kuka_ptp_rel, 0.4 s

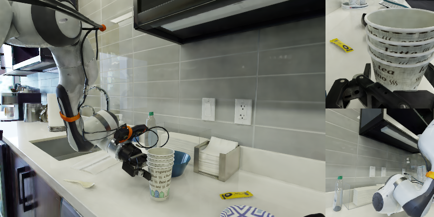R joints 18 28 8 -119 -68 89 -29, 515 -23 78, 9 -97 -24, -100 -9 1, 78. Camera 83 -418 341, 75 66 -9, 66 -75 1

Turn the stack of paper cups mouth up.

PTP_REL {A1 0.09, A2 0.18, A3 -0.07, A4 0.43, A5 0.13, A6 -0.19, A7 0.10}
GRIP(78.4)
